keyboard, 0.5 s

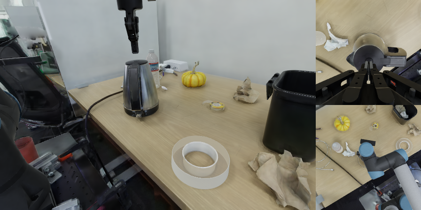R -80 62 549, 0 100 1, 1 1 -100, 1. Camera 296, -2 46 89, 100 5 0

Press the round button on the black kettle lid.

> f5 w2 x1
